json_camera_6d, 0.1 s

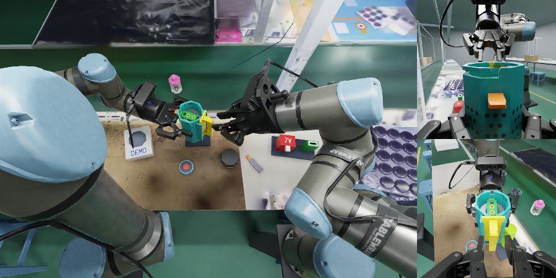R 29 -46 518, -71 2 70, 36 -85 38, 34. L -40 -44 587, 93 33 -16, -37 85 -39, 69. Camera 749, -1 -41 -91
{"right": {"position": [0.029, -0.046, 0.518], "rotation": [-0.607, -0.524, -0.598, 0.358, -0.852, 0.382], "gripper": 0.034}, "left": {"position": [-0.040, -0.044, 0.587], "rotation": [-0.010, -0.417, -0.909, -0.367, 0.847, -0.385], "gripper": 0.069}}

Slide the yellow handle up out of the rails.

{"right": {"position": [0.011, -0.045, 0.537], "rotation": [-0.594, -0.531, -0.604, 0.364, -0.847, 0.386], "gripper": 0.034}, "left": {"position": [-0.040, -0.044, 0.587], "rotation": [-0.010, -0.417, -0.909, -0.366, 0.847, -0.385], "gripper": 0.029}}
